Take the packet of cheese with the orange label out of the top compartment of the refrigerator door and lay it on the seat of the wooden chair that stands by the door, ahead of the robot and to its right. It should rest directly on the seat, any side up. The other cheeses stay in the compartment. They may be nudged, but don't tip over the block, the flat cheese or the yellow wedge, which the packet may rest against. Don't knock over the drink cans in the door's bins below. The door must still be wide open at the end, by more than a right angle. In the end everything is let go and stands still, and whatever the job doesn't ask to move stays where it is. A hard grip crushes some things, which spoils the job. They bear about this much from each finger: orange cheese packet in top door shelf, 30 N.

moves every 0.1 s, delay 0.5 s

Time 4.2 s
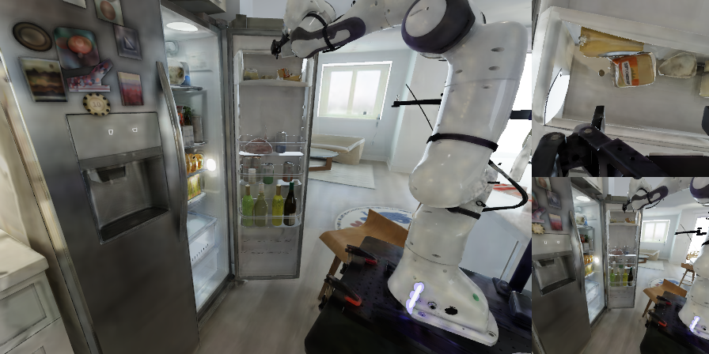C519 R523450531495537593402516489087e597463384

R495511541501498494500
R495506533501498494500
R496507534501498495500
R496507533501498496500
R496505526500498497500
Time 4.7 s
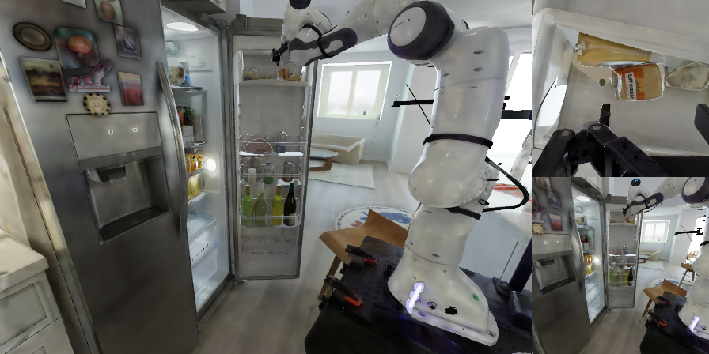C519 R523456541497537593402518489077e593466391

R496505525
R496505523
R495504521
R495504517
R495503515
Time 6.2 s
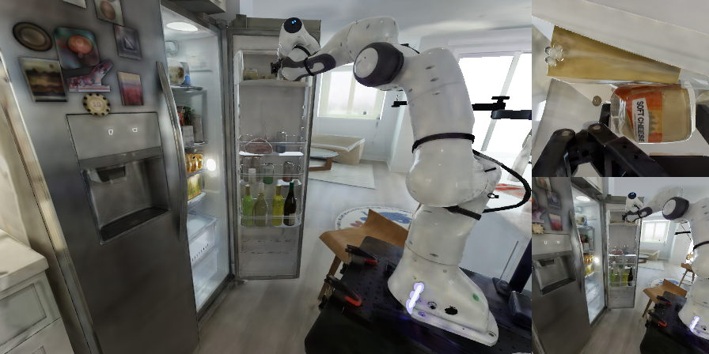C519 R522464563499535594403524490077e585478410

R497501500
R498501500
R499501501
hold
hold
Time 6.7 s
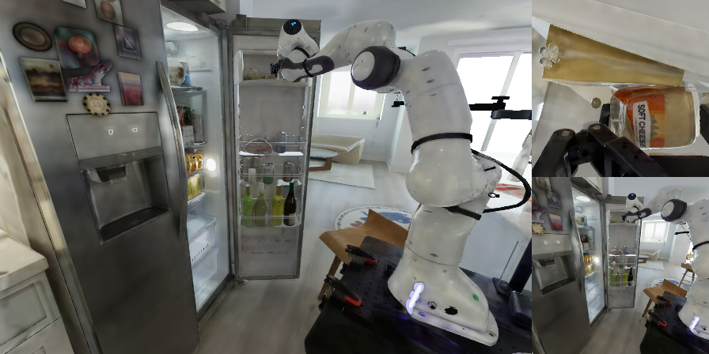C519 R522464565499535594403524490077e584480411

hold
hold
hold
R500501499500501500479
R500501499500501500479
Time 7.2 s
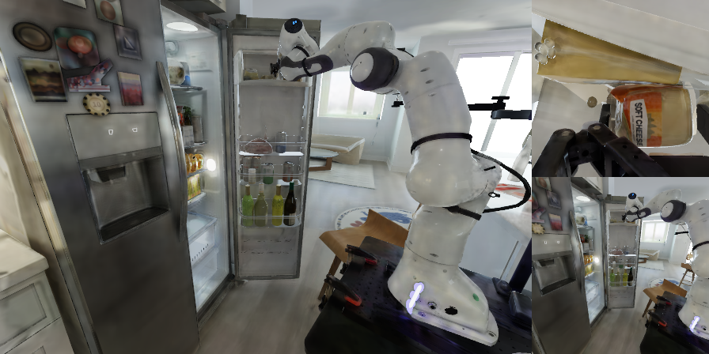C519 R521464565497536593404524487077e584480412

R500501499500501500482
R499500498500500500492
R499500499
hold
hold
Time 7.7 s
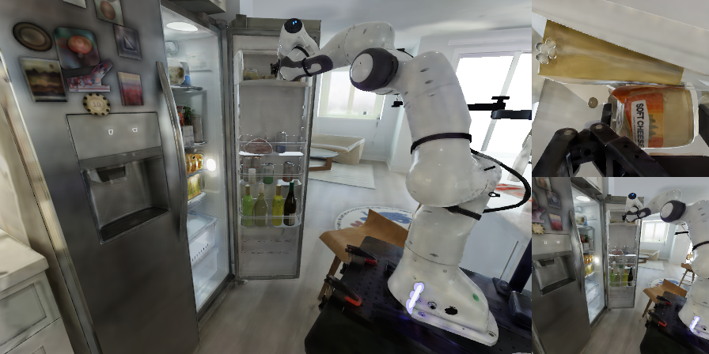C519 R522464565497537593404525488070e584481412

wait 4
R500495498
R500489497
R501484496
R501479495
R502483497
R501488498
R501493500
R500496500
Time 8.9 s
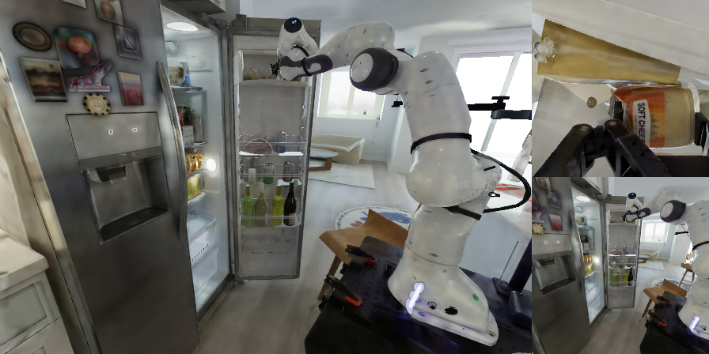C519 R521464565497537593404524488057e584481412

R500496500
R500496500
R500496500
R500497501
hold
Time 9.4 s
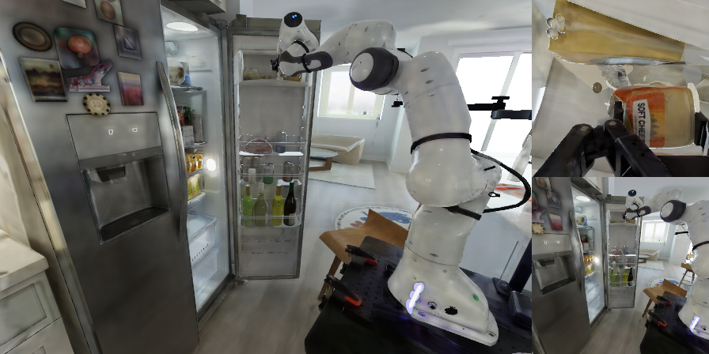C519 R522460564498536593404524489057e583481412

hold
hold
hold
hold
hold
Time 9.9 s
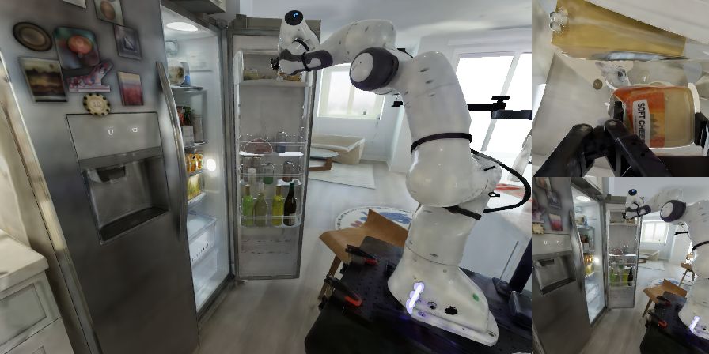C519 R522459563497537593404524488057e583481412

hold
R501496491
R502492483
R503488467
R505487453
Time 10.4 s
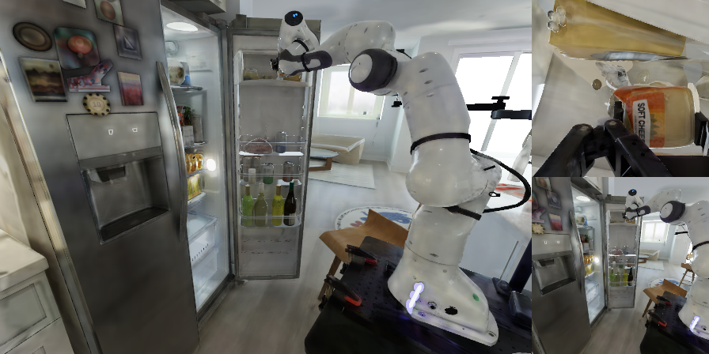C519 R521459564497537593404525488057e583481412

R509491435
R513497421
R520507411496502497500
R527516406492501494500
R537534410487501491500
R544547415485500488500
R548564432483498486500
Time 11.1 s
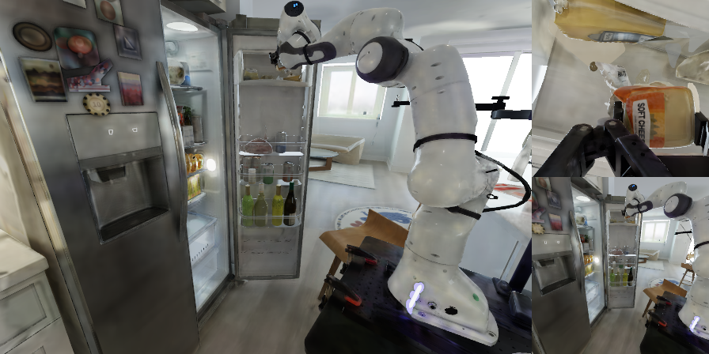C519 R519453554496536593404525486057e586475404

R549576447482497486500
R549582463483496486500
R549584474484496487500
R549583480485497488500
R548581483486497488500
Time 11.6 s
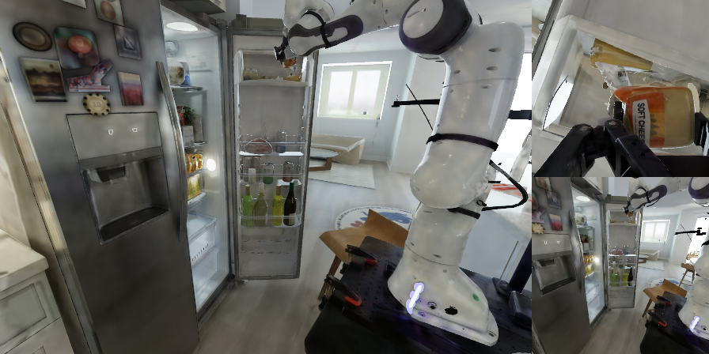C519 R527456529501546589406531485057e597463383

R546578483486496488500
R545576483486496489500
R545574484486496489500
R545573484487496489500
R544573485487496489500
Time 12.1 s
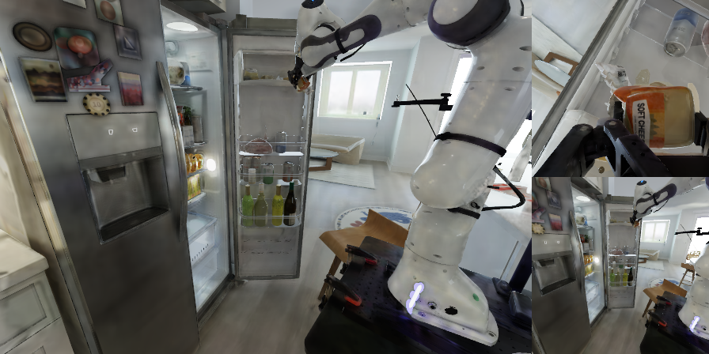C519 R543484521508564577413542474057e605460374

R543574486487496490500
R541575488486496490500
R540575490486496490500
R540575492487496490500
R539574493487496490500
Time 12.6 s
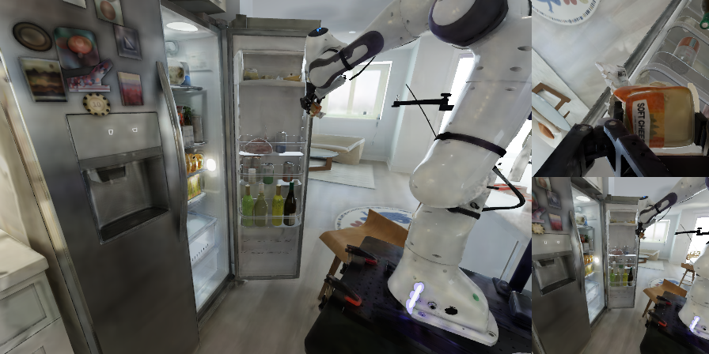C519 R560511519518575563421549464057e606460374

R539574493487496490500
R539574494488496490500
R540573495489496491500
R541573496490496491500
R542573496491496492500
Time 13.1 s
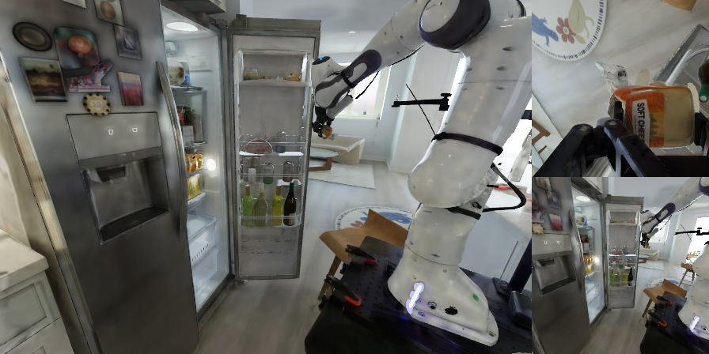C519 R577538517528583548430552452057e605461379

R542572496492496492500
R541572496494496493500
R540572496495496494500
R540573495496496496500
R540573495497497497500
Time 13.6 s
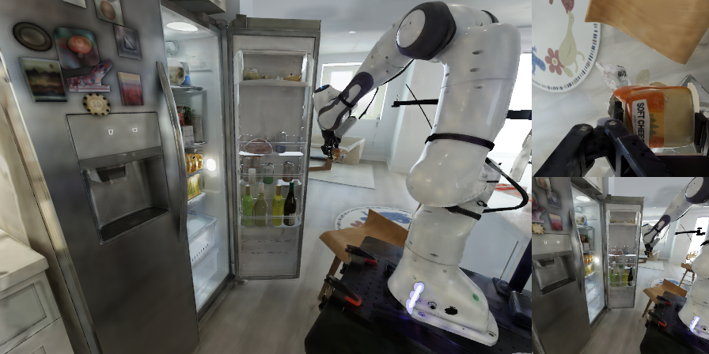C519 R592565516538586533437550441057e602464390

R539573494498498498500
R539573494
R537573494500499500500
R536573495
R536573497500500500500
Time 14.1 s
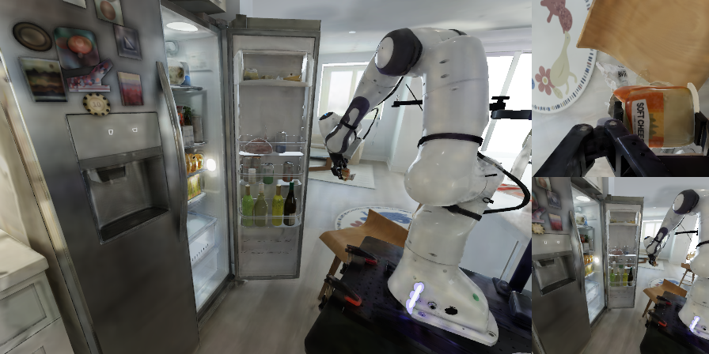C519 R608592517545586526443549434057e598471404

R536574498
R535575499501500500500
R535576499501500500500
R533577499
R531577499500500501500
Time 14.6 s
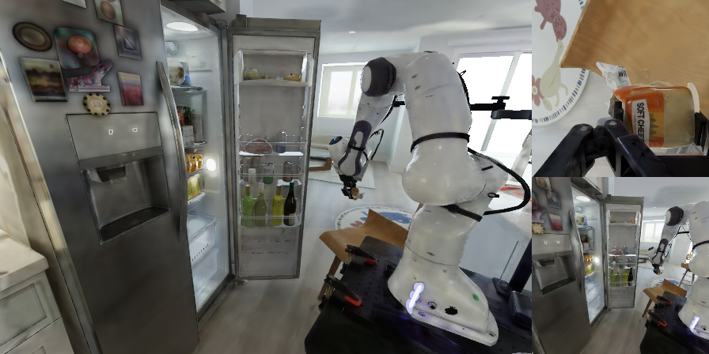C519 R624618515547585523446548431057e597482418

R526577500
R522577501
R516575502502501503500
R511574502502501503500
R507568502502501503500
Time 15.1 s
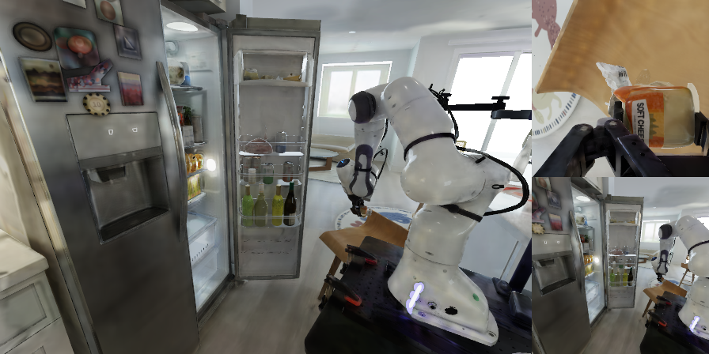C519 R640644515550584521448548429057e596501433

R504563501503501504500
R501550500503502505500
R500540499503503505500
R500530498503503505500
R499525497503504505500
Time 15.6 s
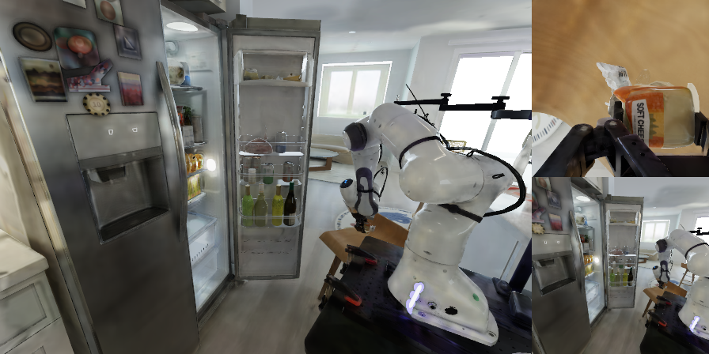C519 R648669516551584520450548428057e598524442

R498518495502504505500
R498513493502504505500
R498508492502505505500
R499506491501505505500
R499505490501505505500
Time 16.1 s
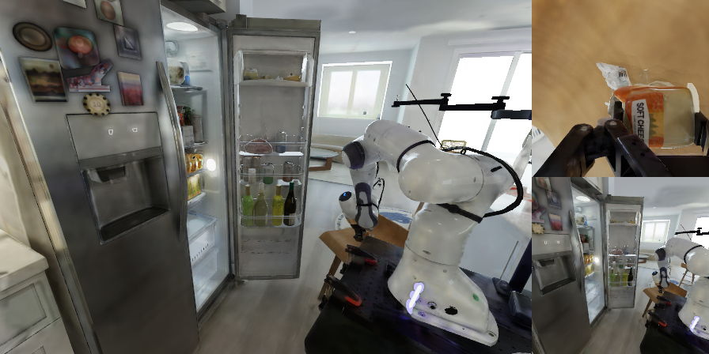C519 R650685518551583522452549427057e599539444

R500505489501505505500
R499505490501504505500
R498504491500503504500
R498501492
R497500493
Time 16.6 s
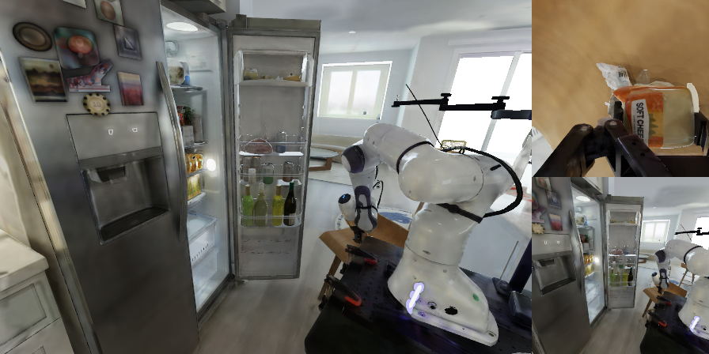C519 R649687519551583523452549427057e599542444

R497500493
R497500493
R498500494
R499499496
R500499498
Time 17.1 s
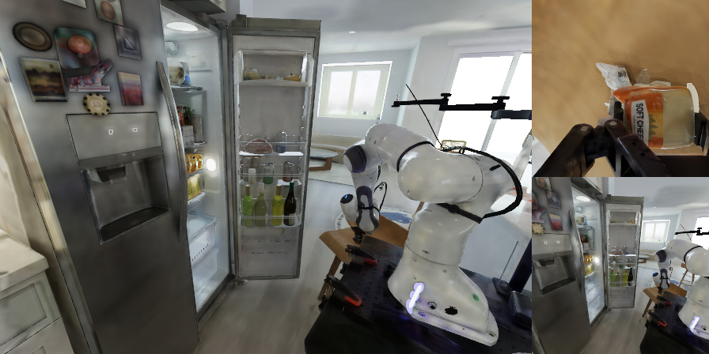C519 R650688518549584522448549430057e601542444

hold
R501498501
R501498502
R501498502
R501498503
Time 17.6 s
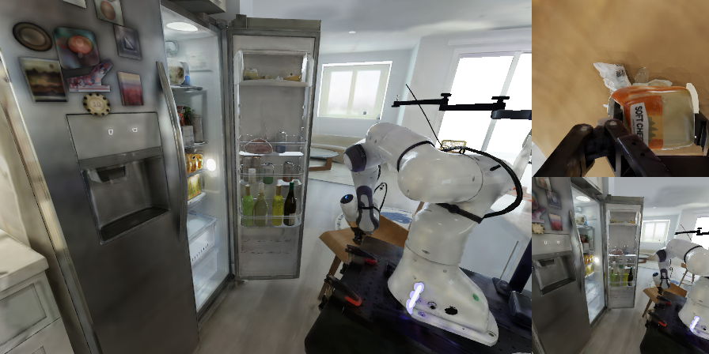C519 R649689516548585521447547430057e601542444

R501498502
R501498502
R501498502
R501499502
R501499502501500500516
R501499502501500500516
R501499502501500500513
R501499502
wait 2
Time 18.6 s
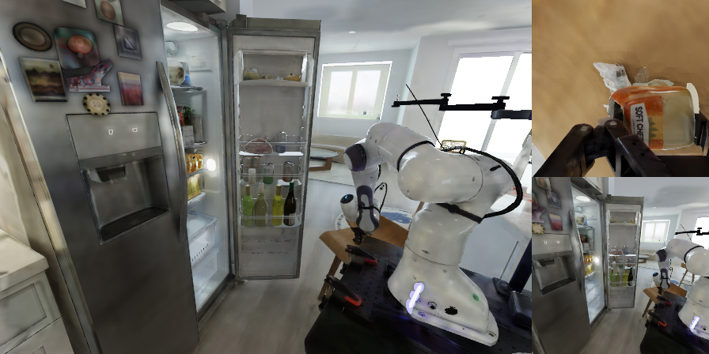C519 R649689516548585521447547430058e601541444

hold
hold
hold
hold
hold
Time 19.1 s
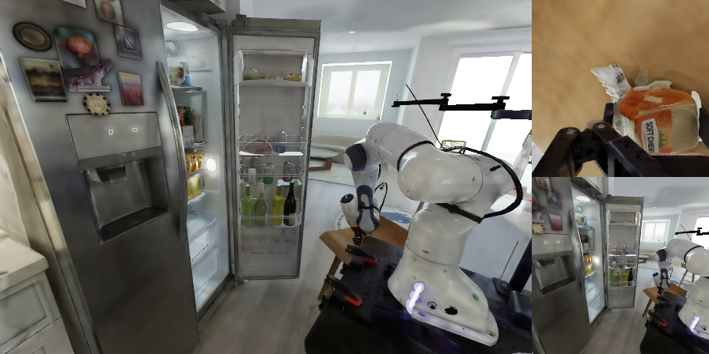C519 R649688516548585521447548430072e602541444

R494492497500499499516
R489483495500499499516
R483468491499500499513
R478455488
R476442485
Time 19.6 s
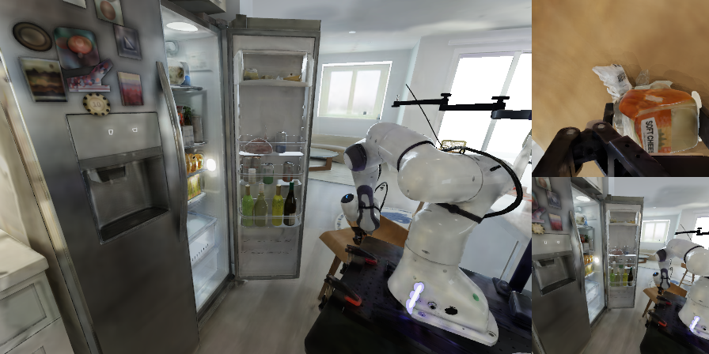C519 R649688516548585521447548430072e601541444

R477433482
R481437480
R484443479
R491461480497502499500
R496477483497501499500
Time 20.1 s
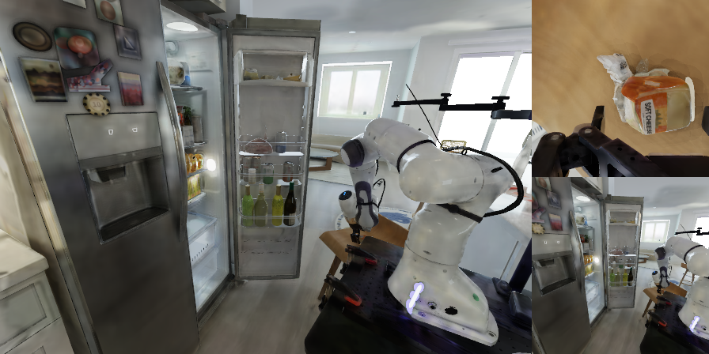C519 R644682517548585523448548430088e597535443

R500489487497501498500
R503495490497500498500
R502496493498500498500
R502496496
R501495498
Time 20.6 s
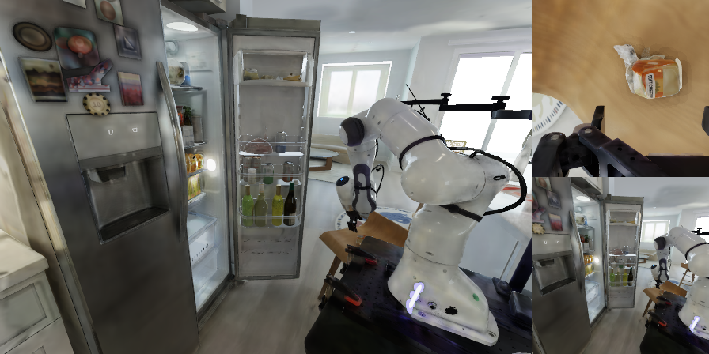C519 R637663514547585523447548431088e593517439

R501495499
R500497500
hold
hold
hold
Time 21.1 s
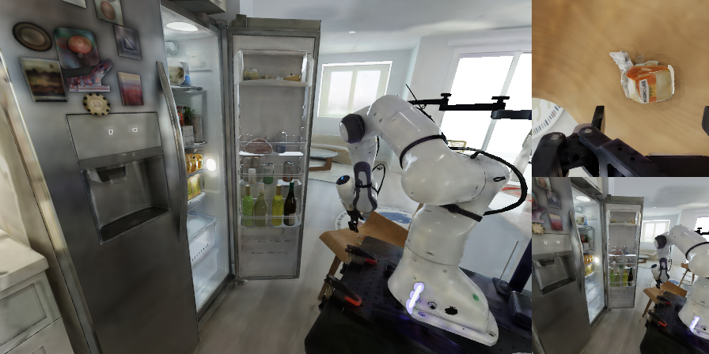C519 R637662511548585522446548430088e592514438

hold
hold
hold
hold
hold
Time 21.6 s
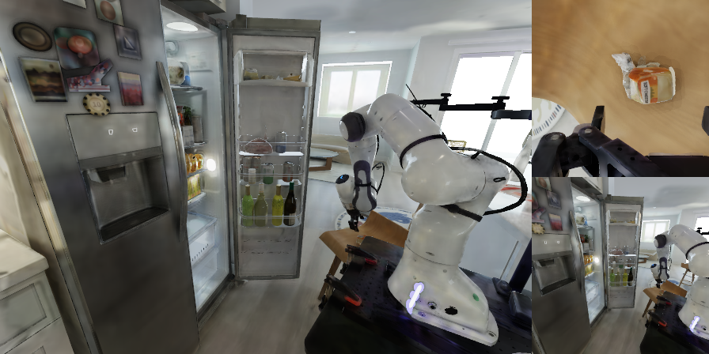C519 R638661511548585522447548430088e592513438

hold
hold
hold
hold
hold
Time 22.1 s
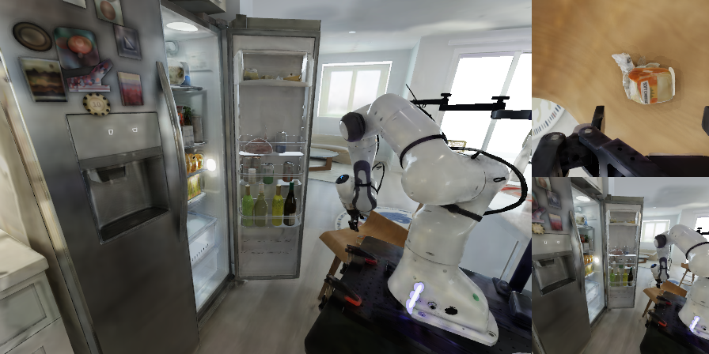C519 R638661511548585521448548430088e592513438

hold
hold
hold
hold
hold
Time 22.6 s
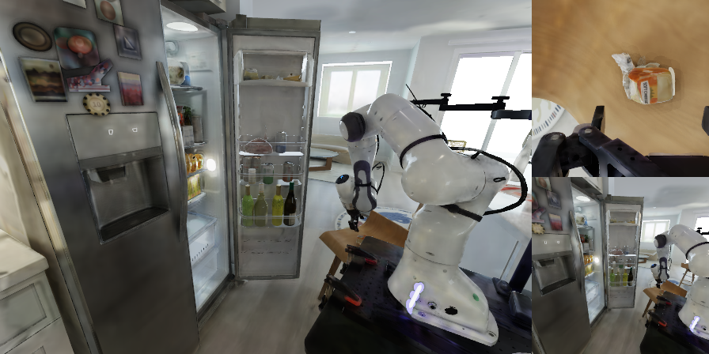C519 R638661511548585521448548430088e592513438

done
